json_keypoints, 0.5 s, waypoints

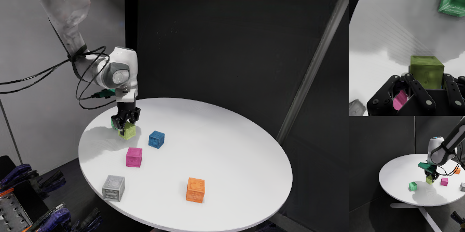R 561 51 67, 0 0 -100, 100 2 0, 49. Camera 105 -494 517, 74 50 -45, 60 -79 11
{"arm": {"points": [561.6, 51.6, 187.5, 526.6, 50.8, 67.6, 595.5, 52.0, 67.3]}}

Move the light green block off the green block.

{"arm": {"points": [563.2, 53.2, 146.7, 548.3, 52.8, 26.7, 577.3, 53.4, 26.6]}}
